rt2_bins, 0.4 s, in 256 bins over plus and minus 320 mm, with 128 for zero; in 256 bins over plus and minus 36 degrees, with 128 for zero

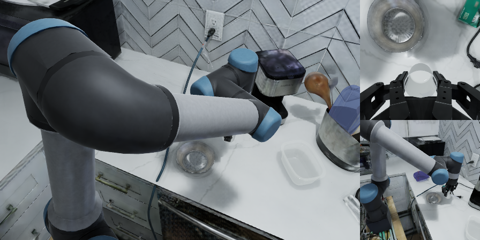R 531 -103 123, 0 0 -100, 99 17 0, 42. Camera -82 -212 838, 61 29 -74, 42 -91 0

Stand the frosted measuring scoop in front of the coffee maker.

0 143 109 100 128 128 128 249
